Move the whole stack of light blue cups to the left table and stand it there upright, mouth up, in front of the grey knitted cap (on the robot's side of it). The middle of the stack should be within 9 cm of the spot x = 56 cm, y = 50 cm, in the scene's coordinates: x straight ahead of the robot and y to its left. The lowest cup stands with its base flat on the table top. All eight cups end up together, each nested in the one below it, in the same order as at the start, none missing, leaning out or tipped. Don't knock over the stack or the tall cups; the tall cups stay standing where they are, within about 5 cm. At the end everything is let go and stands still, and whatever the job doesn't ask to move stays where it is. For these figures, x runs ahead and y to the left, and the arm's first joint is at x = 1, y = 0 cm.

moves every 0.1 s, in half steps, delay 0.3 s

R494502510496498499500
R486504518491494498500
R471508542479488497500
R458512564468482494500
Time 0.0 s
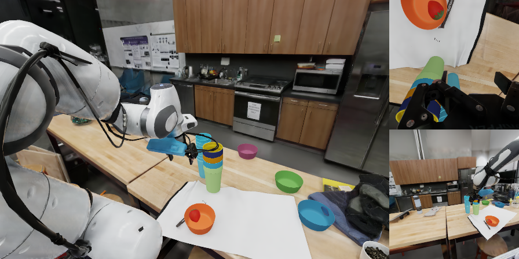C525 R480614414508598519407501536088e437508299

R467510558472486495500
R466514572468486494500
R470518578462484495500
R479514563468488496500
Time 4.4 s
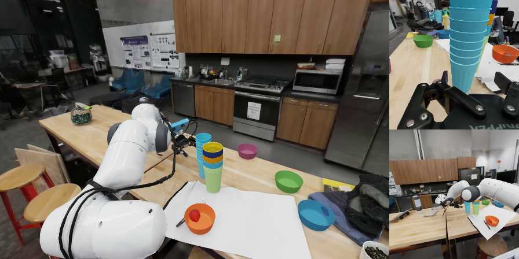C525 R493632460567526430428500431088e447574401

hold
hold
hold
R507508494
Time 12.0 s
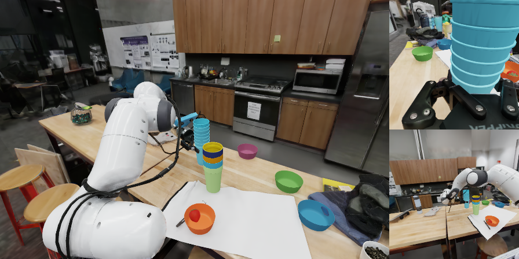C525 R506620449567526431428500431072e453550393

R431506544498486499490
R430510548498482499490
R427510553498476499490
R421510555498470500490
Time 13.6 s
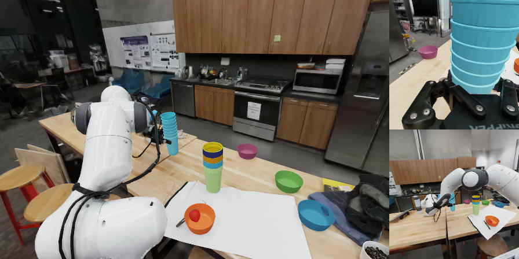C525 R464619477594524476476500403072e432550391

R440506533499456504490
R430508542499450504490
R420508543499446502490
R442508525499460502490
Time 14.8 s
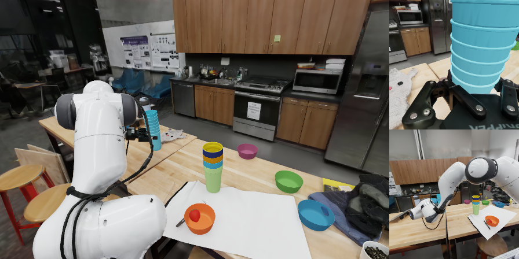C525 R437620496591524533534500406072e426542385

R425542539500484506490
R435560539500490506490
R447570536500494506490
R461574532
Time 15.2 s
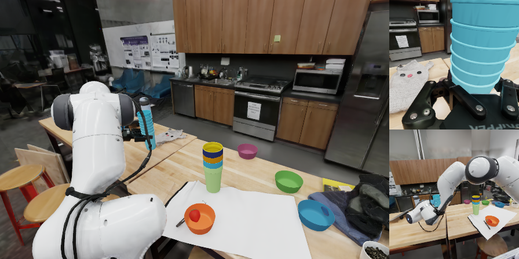C525 R427622500586524544546499411072e424543385

R472566530
R481558523
R486548520
R489542515
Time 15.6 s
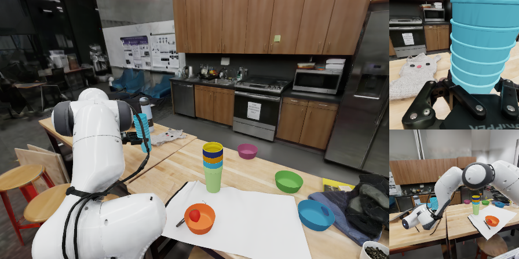C525 R421629503585524546548499412072e421549387

R491538513
R492538510
R492532510
R494532510
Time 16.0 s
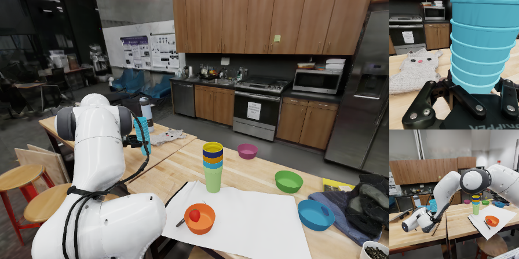C525 R420634504585525546548499412072e420553389

R494534510
R494530510
R494526508
R494522508
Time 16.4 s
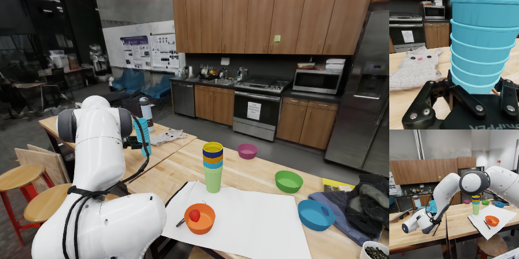C525 R420636504585525546548498412072e419555389

R494518508
R496518507
R496518507
R496518507
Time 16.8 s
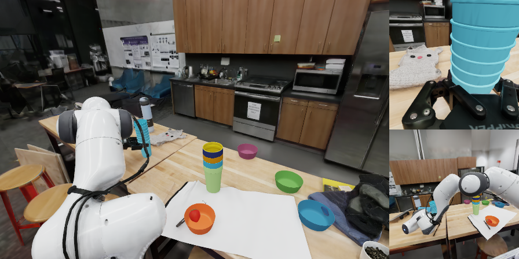C525 R420637505585525546548498412072e419556390

R497514505
R499508502
R498504500
R500504498
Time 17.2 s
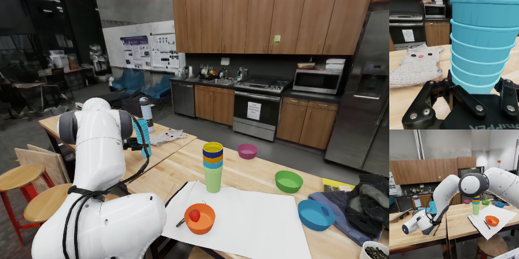C525 R419639505585526546548499412072e419557390

R500504498
R500504498
R500504498498500500517
R500504498498500500517
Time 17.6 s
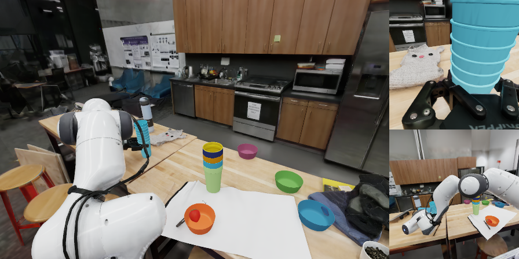C525 R419639506585526547548500412072e419557390

R500504498498500500517
R500502498498500500510
hold
hold
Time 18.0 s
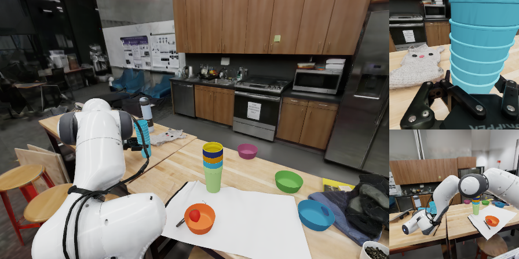C525 R419639506585526547548500412087e419557390

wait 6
R489496490
R475492483
R452480471
R433470461
R429460454
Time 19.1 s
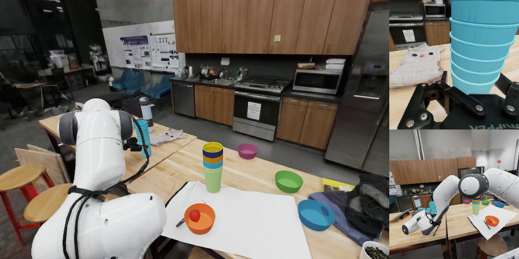C525 R419639506584526547548500412088e418557390

R447462460
R458464465
R472466470
R477468473
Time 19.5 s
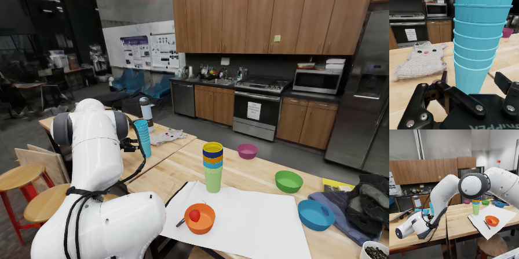C525 R408637501584527548549501413088e415557388

R479470474
R482472476
R485474479
R491478482
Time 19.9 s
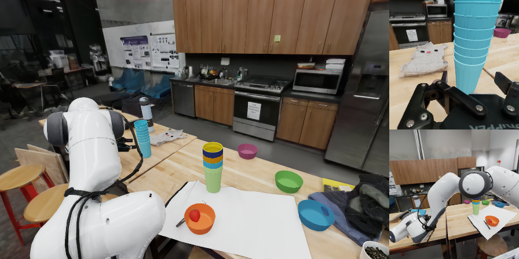C525 R403634498584527548549502413088e412555386

R489476482
R486472479
R489474480
R492476483
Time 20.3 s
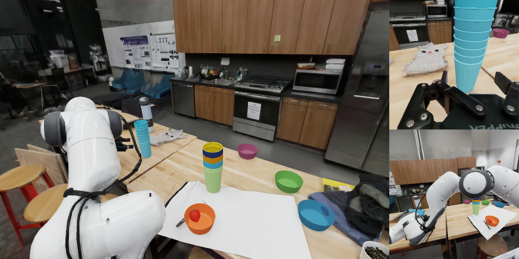C525 R401633497584527548549502413088e411555385

R499480486
R501484487
R503486489
R503486489
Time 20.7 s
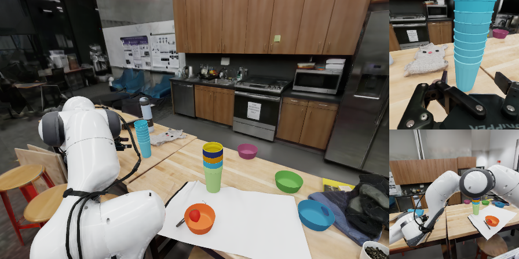C525 R399631496584527548549502413088e411554385

R501488489
R500492494
R501496496
hold
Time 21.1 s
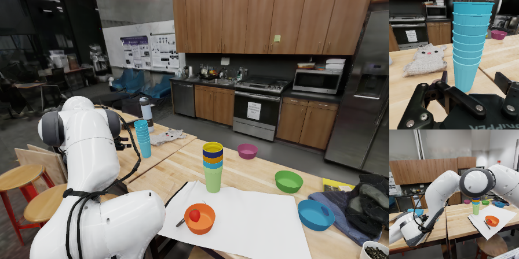C525 R399630495584526547548500412088e411554385

R504502499
R504504499
R504504499
hold
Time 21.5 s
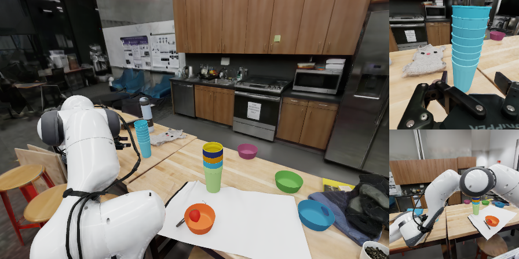C525 R399629495585526546548500412088e411554384

hold
hold
hold
hold
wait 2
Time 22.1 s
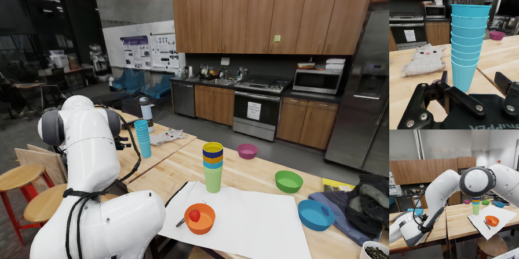C525 R399630494585526546548499412088e411554385

hold
hold
hold
hold
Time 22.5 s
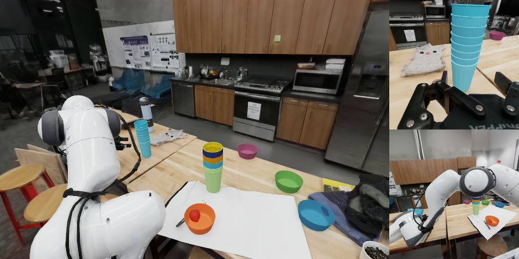C525 R399630494585526546548499412088e411553385

hold
hold
hold
hold
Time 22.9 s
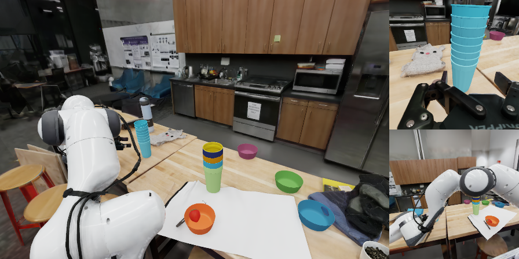C525 R399629494585526546548499412088e411553384

hold
hold
hold
hold
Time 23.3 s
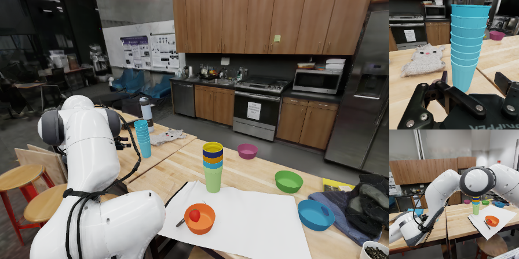C525 R399629494585526546548499412088e411553384

done
